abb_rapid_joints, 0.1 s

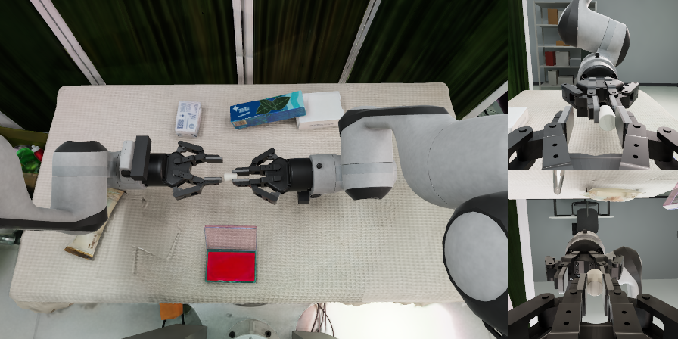R joints -12 29 17 -133 85 100 -24, 433 37 152, -9 100 -4, -100 -9 2, 14. L joints 42 30 -28 -136 -73 98 114, 442 98 163, 6 -100 1, -100 -6 1, 40. Camera 172 -2 859, 37 2 -93, 6 -100 1
T_ROB_R: MoveAbsJ [-12.4,29.2,17.1,-132.7,84.5,99.6,-24.0], vmax, fine, tool0;
T_ROB_R: g_MoveTo 14.1;
T_ROB_L: MoveAbsJ [42.0,29.9,-28.4,-135.8,-72.5,98.4,114.5], vmax, fine, tool0;
T_ROB_L: g_MoveTo 39.6;

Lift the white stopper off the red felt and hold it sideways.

T_ROB_R: MoveAbsJ [-12.1,30.7,18.2,-131.3,87.5,98.9,-25.3], vmax, fine, tool0;
T_ROB_R: g_MoveTo 4.2;
T_ROB_L: g_MoveTo 39.7;
